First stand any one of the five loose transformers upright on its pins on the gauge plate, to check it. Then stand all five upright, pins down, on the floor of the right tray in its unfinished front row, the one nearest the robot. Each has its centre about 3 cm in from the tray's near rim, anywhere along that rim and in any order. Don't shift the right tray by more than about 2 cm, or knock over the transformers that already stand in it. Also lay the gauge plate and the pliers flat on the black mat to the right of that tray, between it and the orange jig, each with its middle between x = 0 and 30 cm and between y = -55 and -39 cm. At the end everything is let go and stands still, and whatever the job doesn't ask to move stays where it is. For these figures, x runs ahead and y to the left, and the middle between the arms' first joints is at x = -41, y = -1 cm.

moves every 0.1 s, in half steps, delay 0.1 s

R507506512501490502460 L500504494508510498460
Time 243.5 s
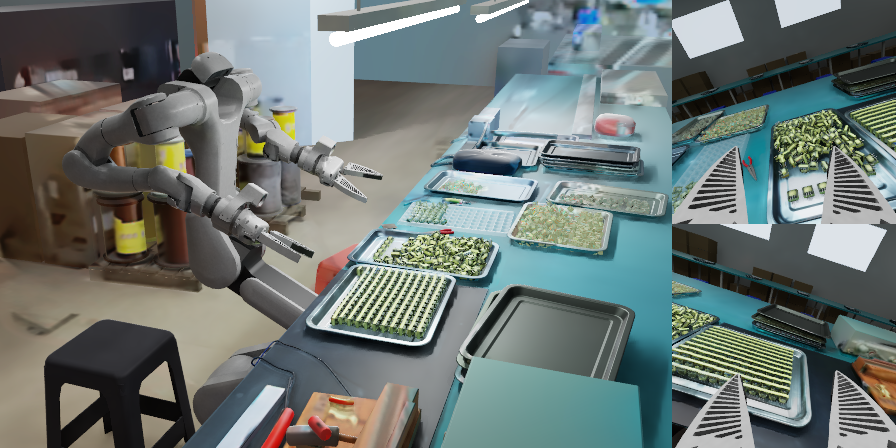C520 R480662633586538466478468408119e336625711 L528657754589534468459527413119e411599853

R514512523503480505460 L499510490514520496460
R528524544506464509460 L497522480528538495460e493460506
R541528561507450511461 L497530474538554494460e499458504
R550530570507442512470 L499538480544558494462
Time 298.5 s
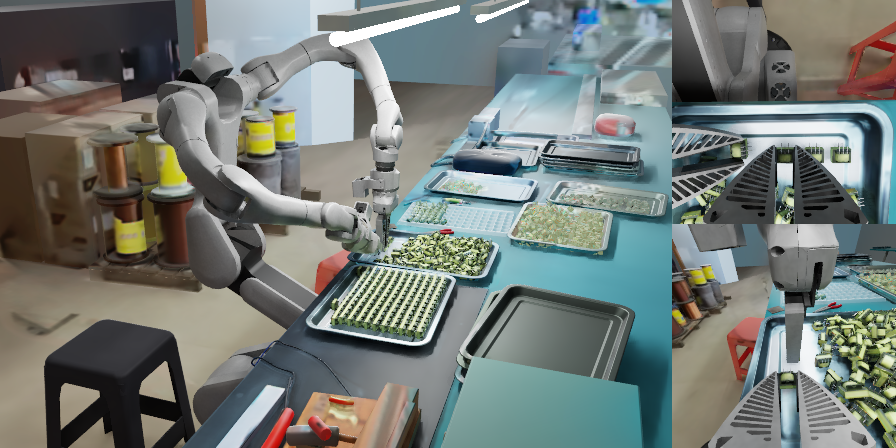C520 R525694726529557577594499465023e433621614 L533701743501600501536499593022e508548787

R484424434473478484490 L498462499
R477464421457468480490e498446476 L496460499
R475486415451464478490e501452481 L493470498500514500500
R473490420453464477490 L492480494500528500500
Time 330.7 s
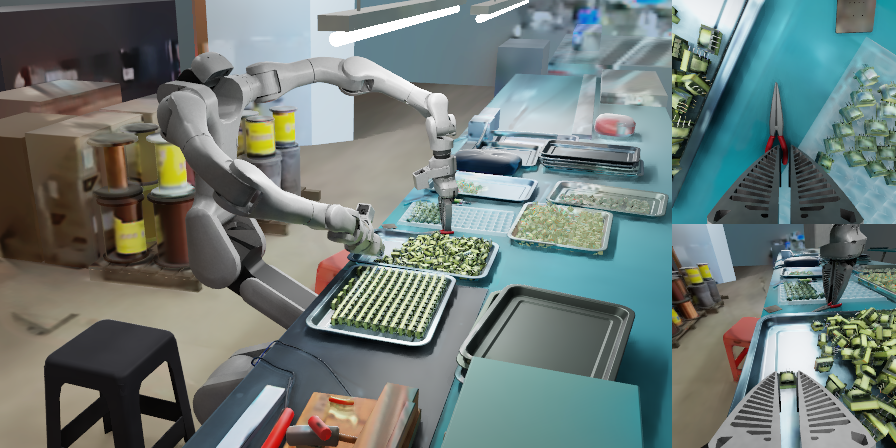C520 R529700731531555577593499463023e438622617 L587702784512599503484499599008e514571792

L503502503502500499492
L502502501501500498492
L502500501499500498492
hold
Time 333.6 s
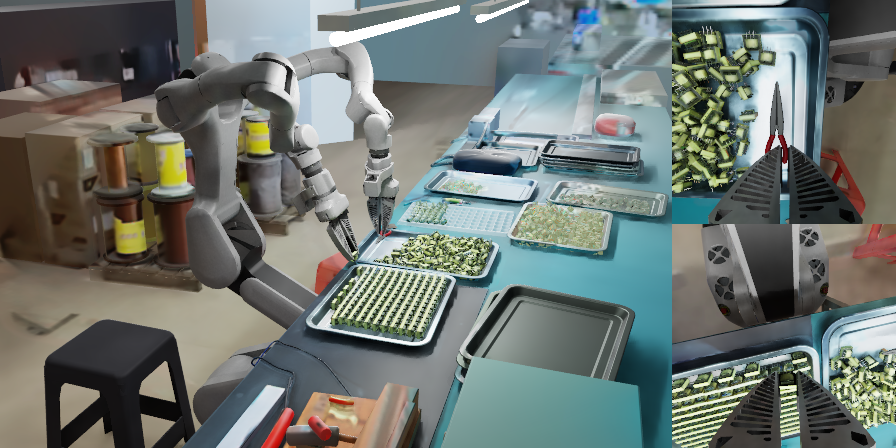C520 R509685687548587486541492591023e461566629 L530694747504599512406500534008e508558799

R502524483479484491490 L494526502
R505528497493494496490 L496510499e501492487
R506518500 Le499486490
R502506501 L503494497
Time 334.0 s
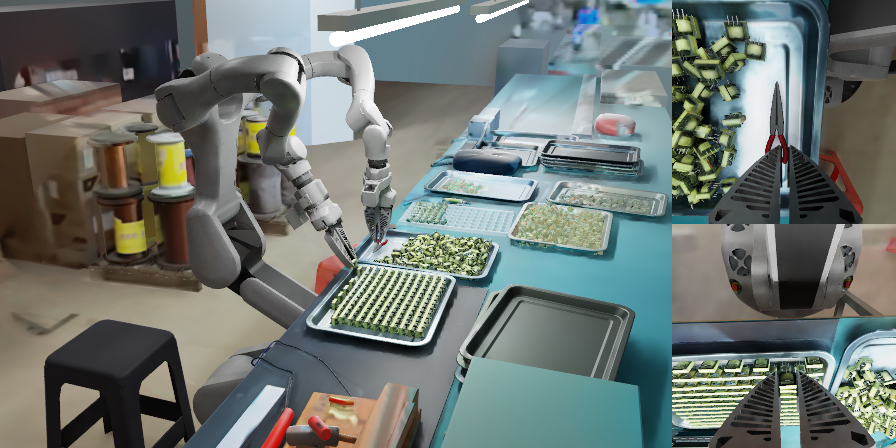C520 R509689684552583482534500594023e466564637 L529698748503599513406499533008e510560798

L501496498
hold
hold
hold
hold
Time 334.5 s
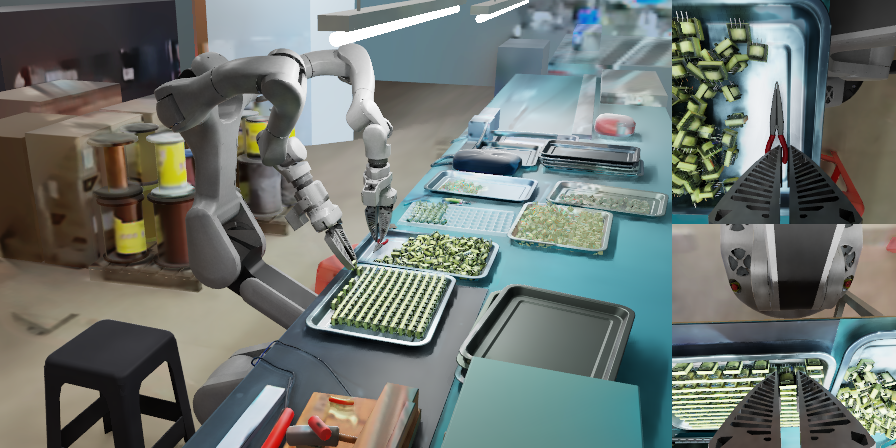C520 R510689684552583482534499594023e466565638 L529697748503599512406499533008e510560797

hold
R504516499 L501506496
R508530498 L502514491500498500492
R505532497 L500520494
R504526499 L498522501
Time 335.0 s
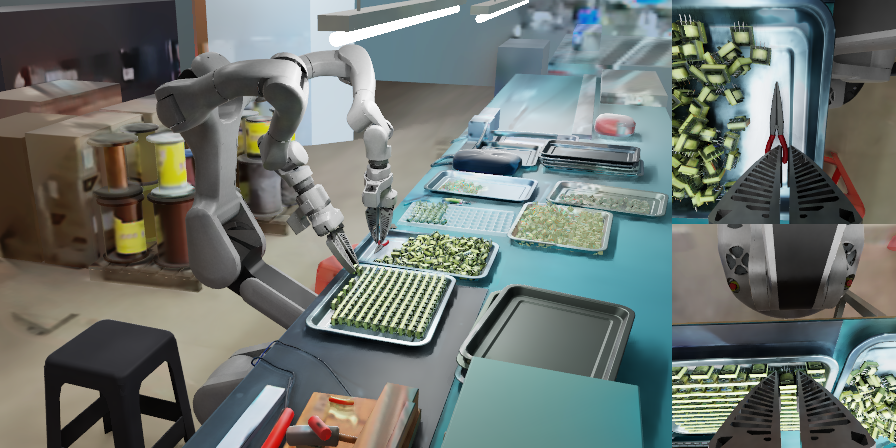C520 R511693684553583482534499594023e467567638 L529699746503599512405499533008e510560796

R502522499 L499512502500500500514e503496487
R501520498 L498504501500500500507e500488485
R501512498 L505496497499500498505
R499506498 L504500499
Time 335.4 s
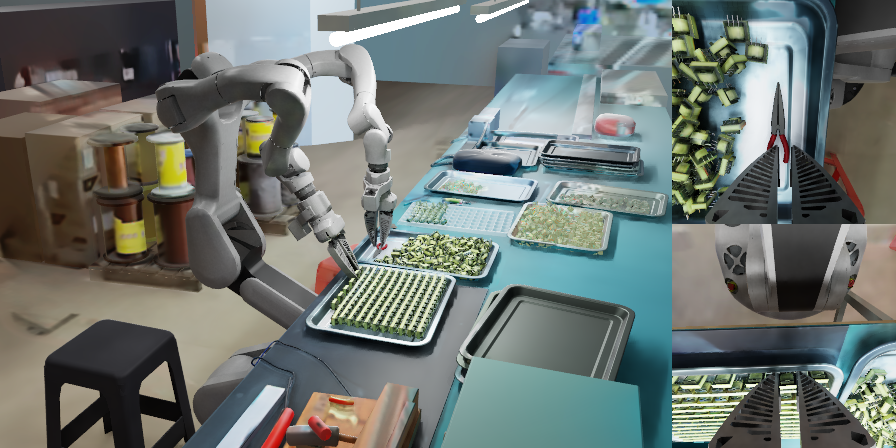C520 R512697684553583482534499594023e468570639 L529700746503599512405499532015e510560795

R499502498500500500514 L500484500
R499502498500500500507 L499466498
R499500498500500500505 L503428497
L510402497
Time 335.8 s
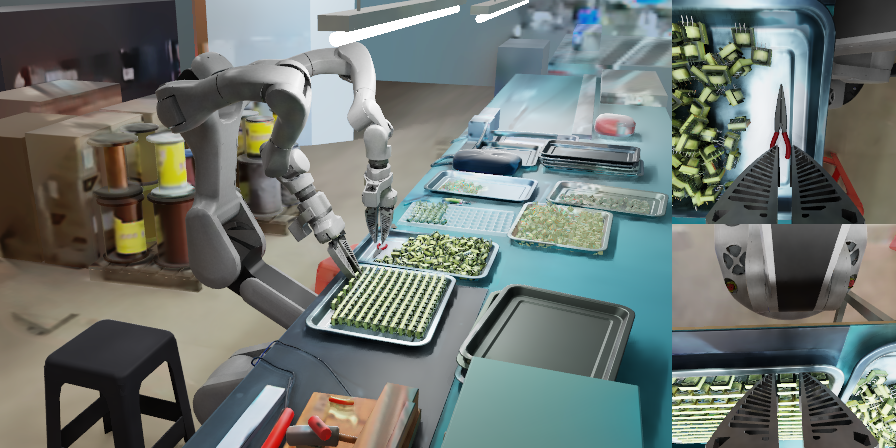C520 R512697684553583482534499594030e468570639 L529696746503599512405499532015e509557795

R494480502 L551408520
R490458503 L586428541499502498500
R490436511507510502513 L608440550
R489424513512520505513 L611446553496502499500
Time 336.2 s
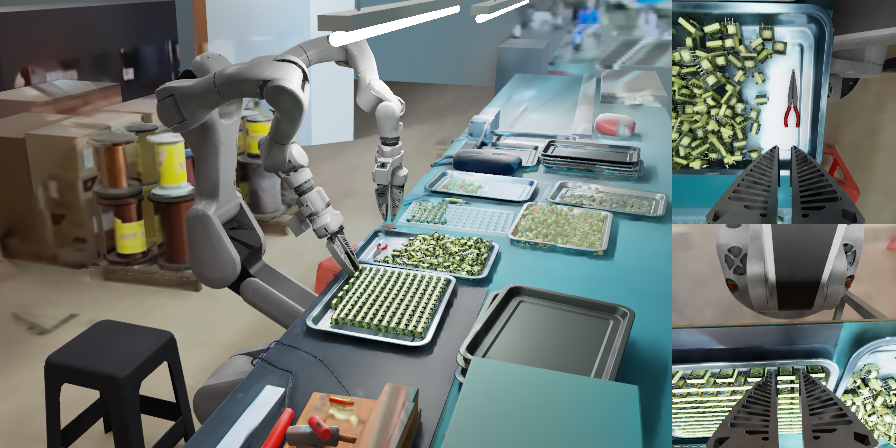C520 R510690686552584482536497593035e466568636 L542679753502599513406498533015e504547799

R501450520525542510508 L610452555
R511482526537558515500 L611454557
R515504527541568516500 L607456558498500499500
R513508526542568518500 L605458561496502499500
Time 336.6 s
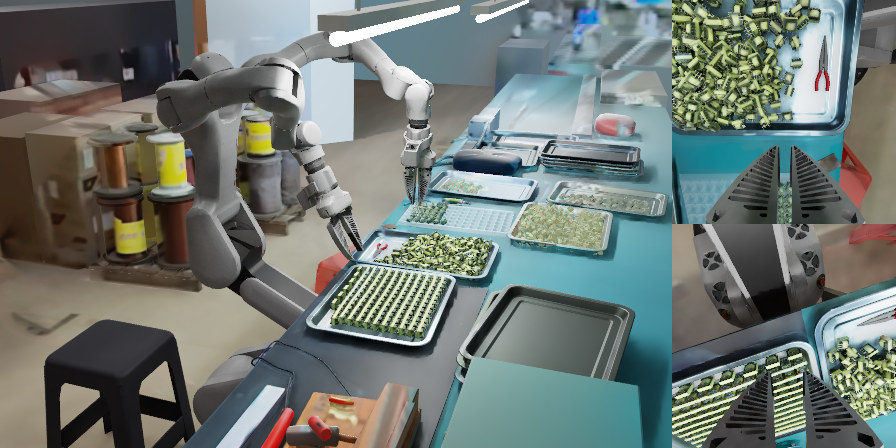C520 R513682691539591486567482572041e463574629 L564670764502599511406499534015e502545801

R510508528544566517500 L589468555
R509508527544568517500 L575474548e515504463
R510510528542568518500e490584494 L552484532e513498457
R508512529542566518500e490588501 L539484514
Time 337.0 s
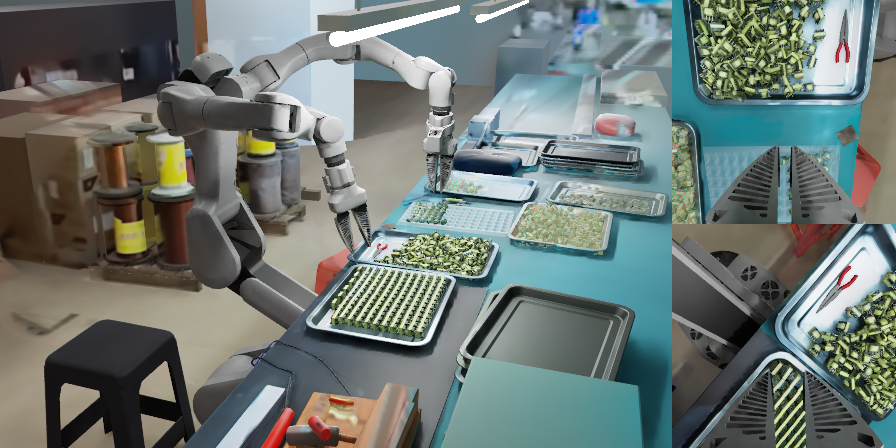C520 R516682697527596499591475533041e461589626 L577665774502600509406498534015e504546798

R510508530542566518500 L518492504
R506514529541566520500
R506518538541564520500 Le501492481
R520510544540562516500 Le500488475
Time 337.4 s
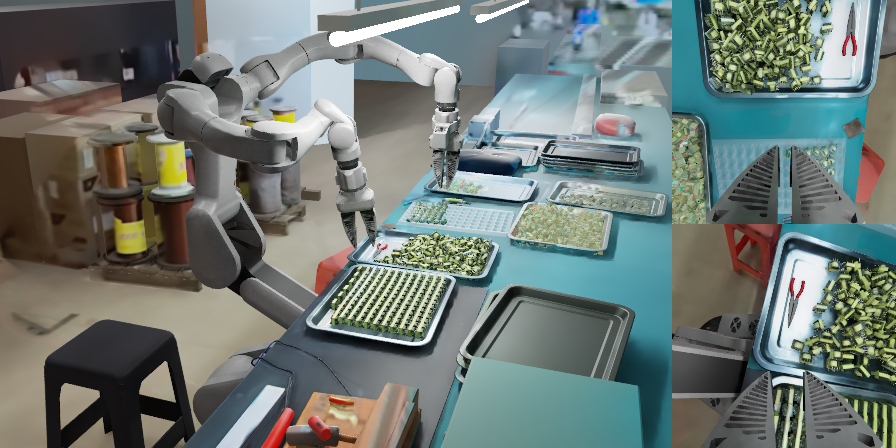C520 R518684704518597519597486479041e460605629 L580664775501600509406498534015e505546795

R540506578531550515500 L507492496
R550514609523538515500 L504498499
R552520631507510511500 L499502504
R541522638496490507500e568456637 L497504505
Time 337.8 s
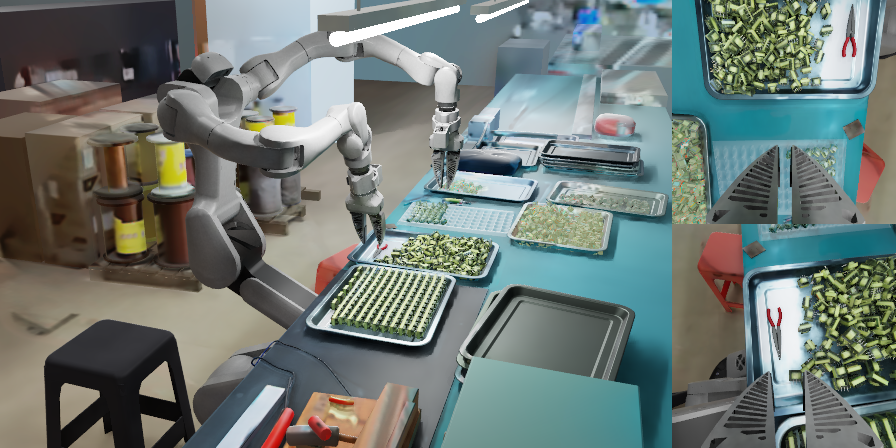C520 R526688721515595527589499455041e466606641 L581663775502600509406499535015e505544792

R540510626493484504500e555440630 Le500490475
R544496612494484500500 Le500488475
R531496579496488499500 L507490496
R517498557498492499500
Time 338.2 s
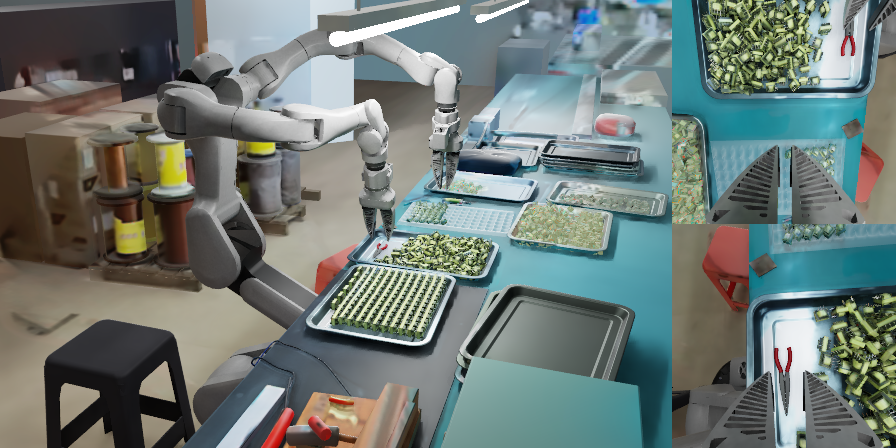C520 R533691741510597523593499464041e474599662 L581663774502600509406499535015e504544790

R510498528 L499502504
R502496514e503484512 L499502504
R501496504e502486501
R505492503
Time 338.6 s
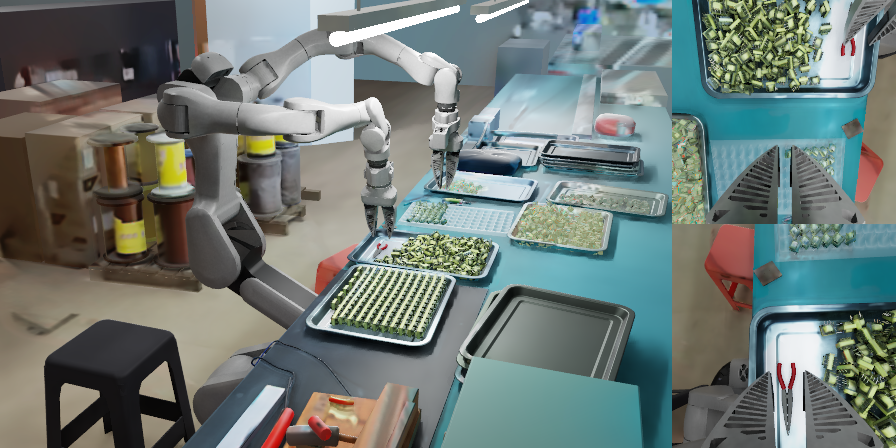C520 R534691744510597523594498465041e475597668 L581663775502600509406499535015e504543790

R501496504
R501496504
R501496504
R501496504
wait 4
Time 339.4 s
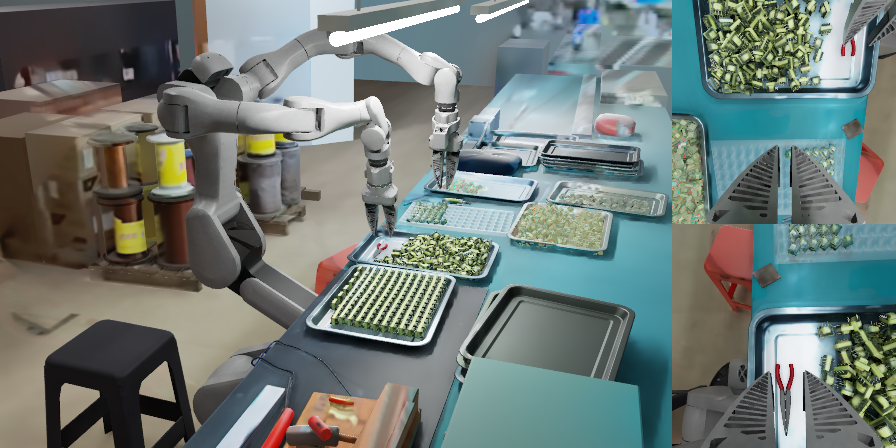C520 R534690744510597523594498466041e475597668 L581663775502600509406499535015e504543790

R497518505
R496536507501502502500
R495548505
R499548502
R500538500
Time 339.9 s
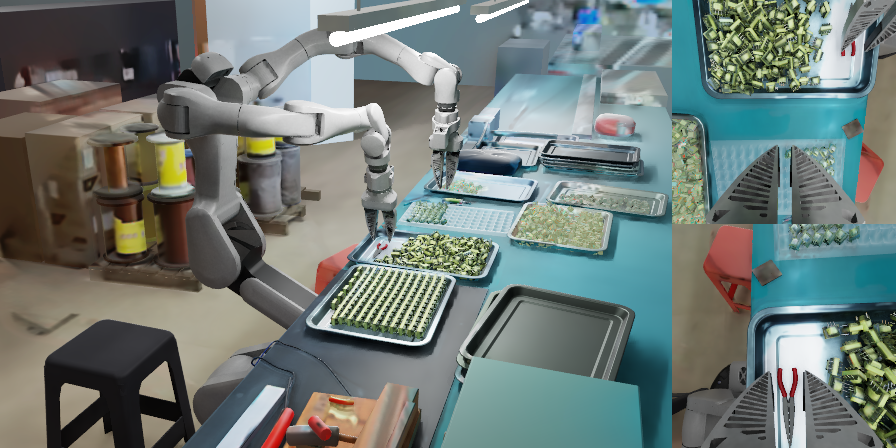C520 R534697746510597524594499465041e474600670 L581663775502600509406499535015e504543790

R499530498
R501520496
R501512496e502494499
R500508494498500499473e502492499
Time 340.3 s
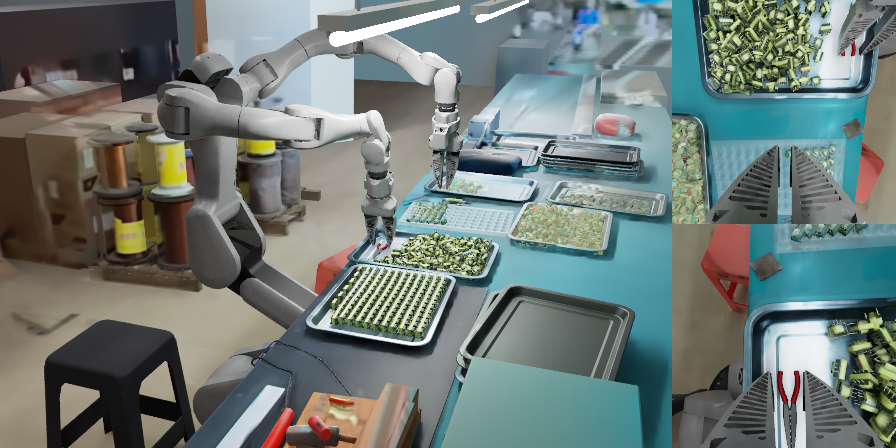C520 R534700747509597524594500465041e474602671 L581663775502600509406499535015e504543790

R505500495498500499473
R499502496498500501485
R499504496498500501485
R500504494498500499485
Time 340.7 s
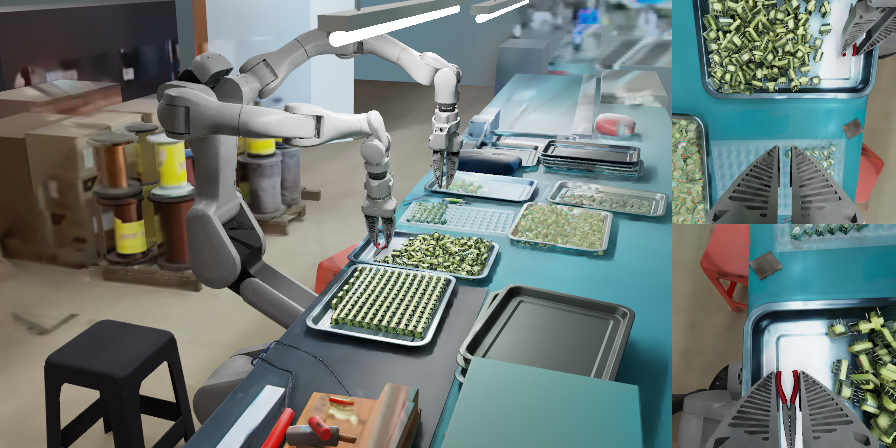C520 R534700747510597523594499465030e474601671 L581663775502600509406499535015e504543790

R501502496
hold
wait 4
R499480498
R499460498
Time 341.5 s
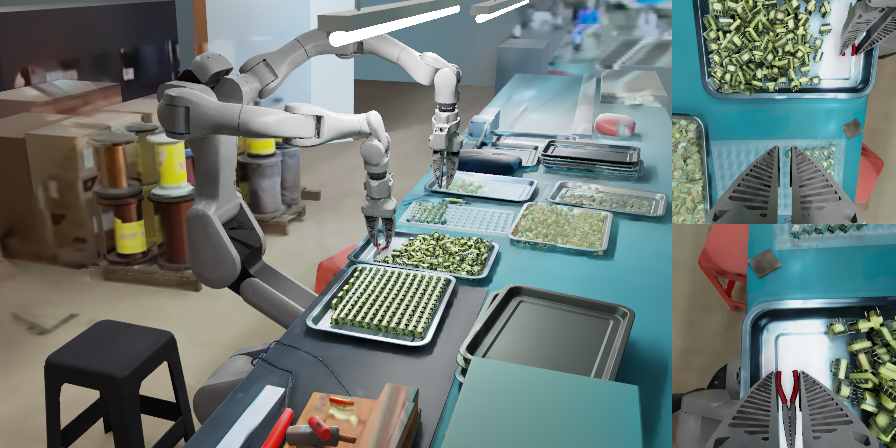C520 R534700745510597522593498465030e474600670 L581663775502600509406499535015e504543790

R498430494
R494412487
R494416439502504499490
R494430400501510498490
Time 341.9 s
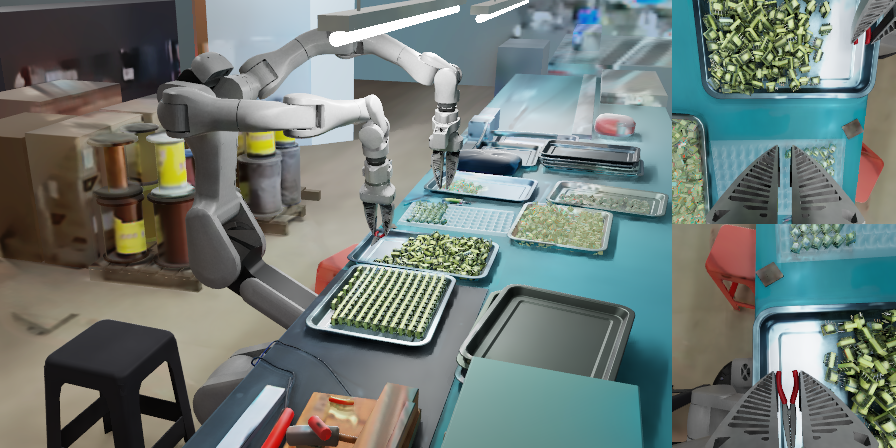C520 R532686741509597523593499464030e474594662 L581663775502600509406499535015e504543790

R499462364501516498490
R500486351502520499490e466474372
R500498345500524500490e454474376
R511490346501522498490
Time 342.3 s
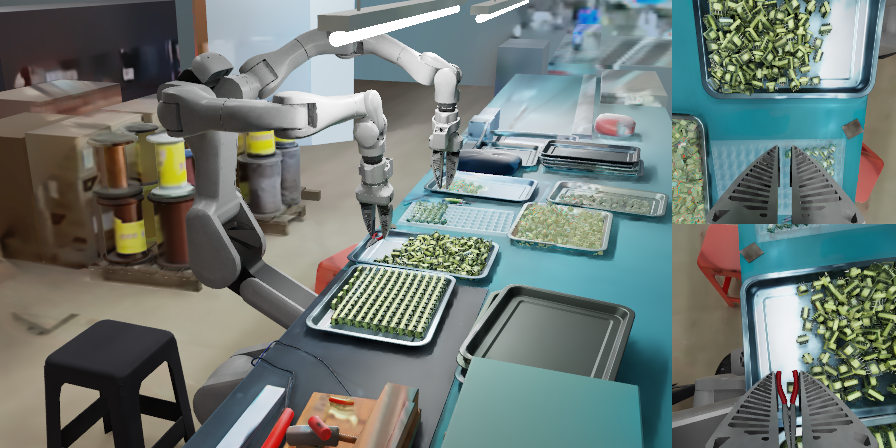C520 R530682712512597521588499452030e469589640 L581663775502600509406499535015e504543790

R505494350501522498490
R503496348501522498490
R501496349501522498490
R503494348501522498490
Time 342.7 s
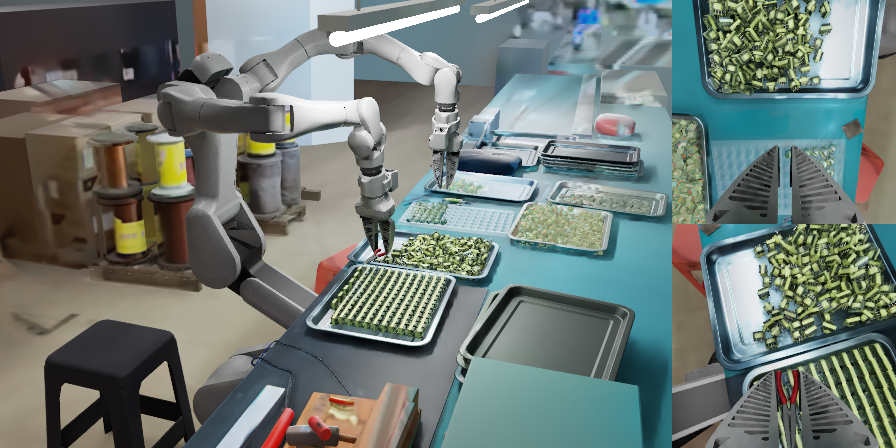C520 R529682682515597519580499440030e457587621 L581663775502600509406499535015e504543790

R503496348501522498490
R503494348501522498490
R501494351501522498490
R503494350501522498490
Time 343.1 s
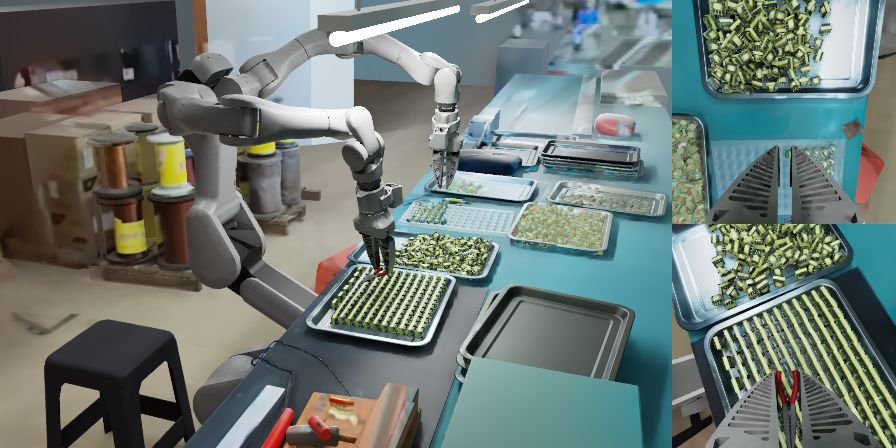C520 R528683651518597516570499429030e443586609 L581663775502600509406499535015e504543790

R505494348501522498490
R505492348501522498490
R503492350501522498490
R503494350499522496490
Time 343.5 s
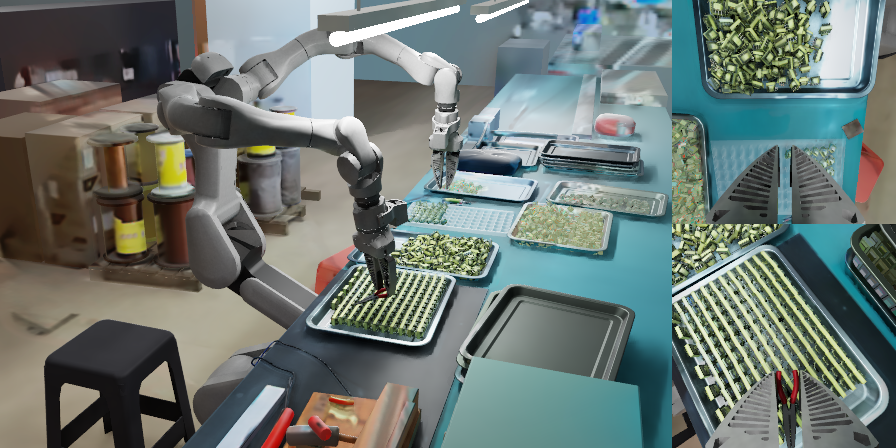C520 R527683621520597514559500419030e433586604 L581663775502600509406499535015e504543790

R503496348499522496490
R501496349501522498490e489524497
R502506361499518498490e503532503
R494530375502516499490
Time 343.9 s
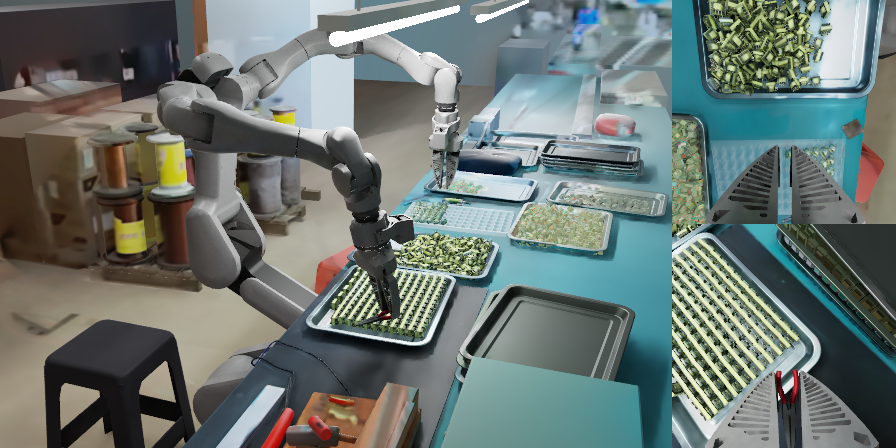C520 R527682594523597510547498412030e430588603 L581663775502600509406499535015e504543790

R498550407502510499490
R502562431
R500556463
R501542479
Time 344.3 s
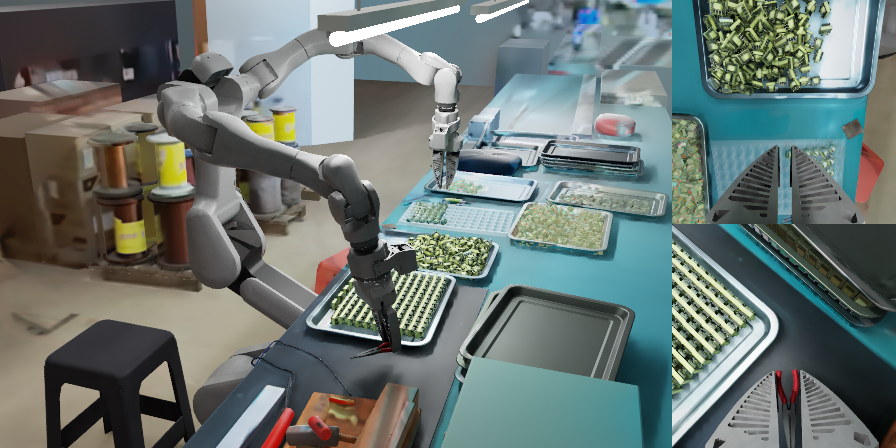C520 R527691576524597509541499409030e434594605 L581663775502600509406499535015e504543790

R502522493
R504508499
R504500501
R504498501
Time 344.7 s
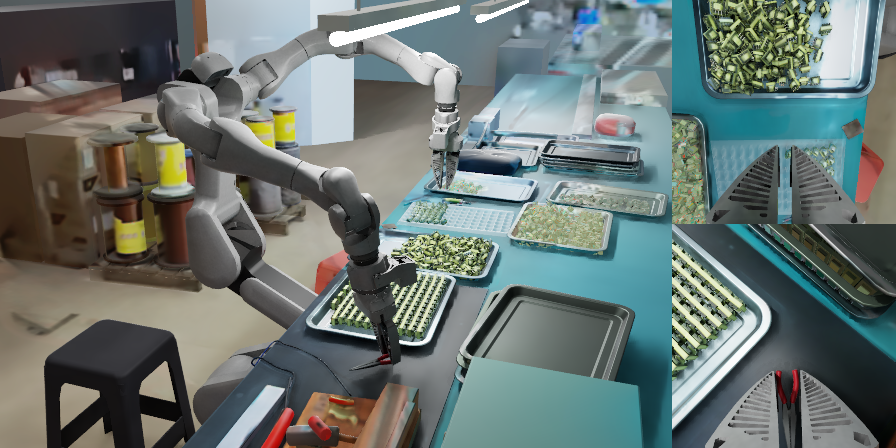C520 R526695574523597509541499409030e436597606 L581663775502600509406499535015e504543790

R505498503
R505498503
hold
hold
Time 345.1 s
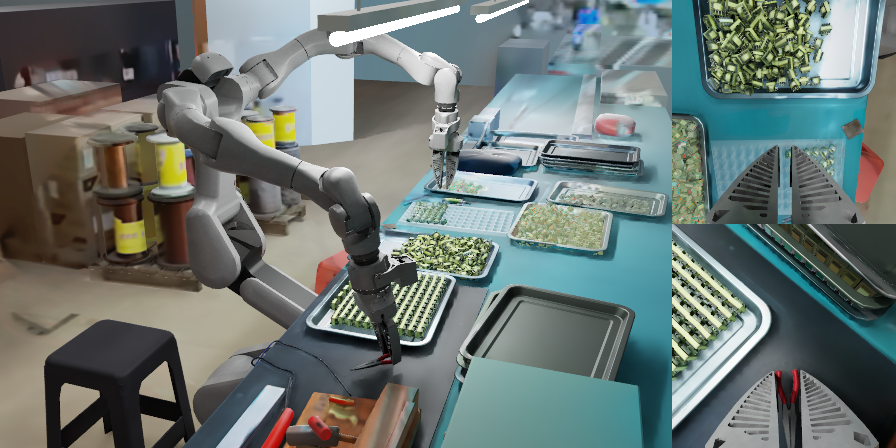C520 R527695574524597509542499409030e436597606 L581663775502600509406499535015e504543790

hold
R500512500
R500524500
R499526498
R501522502
R502512501500500500517
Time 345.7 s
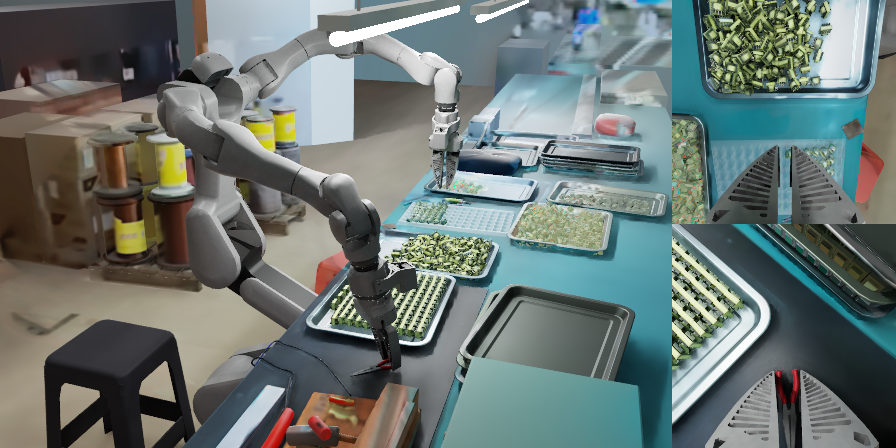C520 R527699574523597509542499409030e436599607 L581663775502600509406499535015e504543790

R502504501500500500517
R501500502500502500514
hold
hold
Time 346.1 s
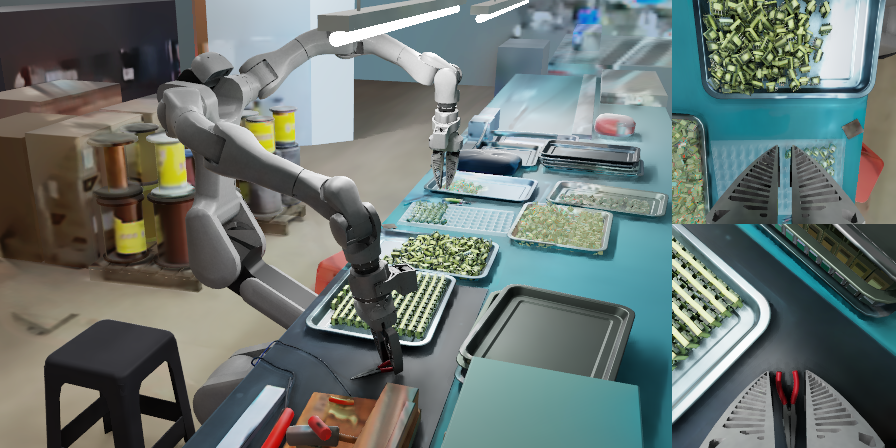C520 R527700574523597509542498409045e437600607 L581663775502600509406499535015e504543790

hold
hold
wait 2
R501480502
R499460504
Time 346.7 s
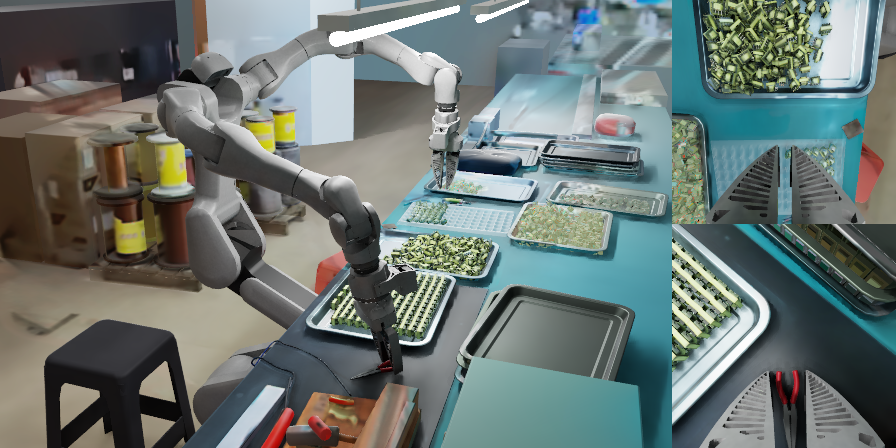C520 R527699574523597509541499409045e436598607 L581663775502600509406499535015e504543790

R496422518
R491398527
R499416573502500493516
R504448615503500489516
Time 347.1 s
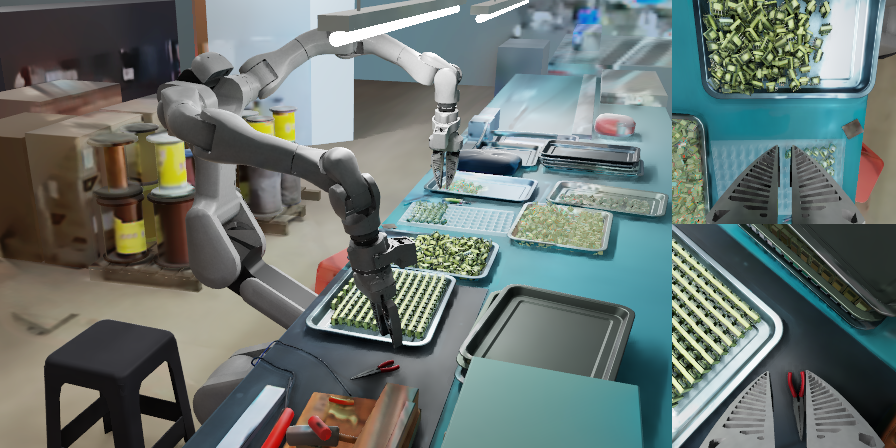C520 R527683583525596510541499409051e431592603 L581663775502600509406499535015e504543790

R501478645505500488510e450516484
R501496651505500488500e465534493
R484528656505500495500
R486526657505500495500
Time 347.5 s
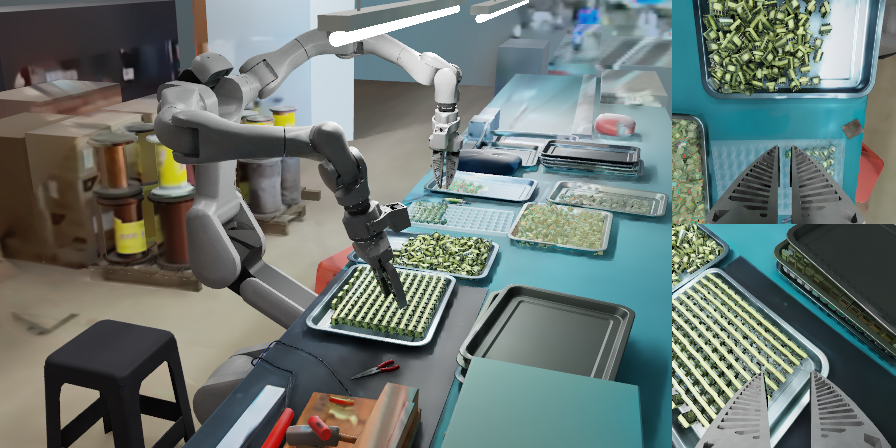C520 R530678614535593513540498408060e423594601 L581663775502600509406499535015e504543790

R495518659506500492500
R497518658506500490500
R501516659503498489500
R506512662505498488500
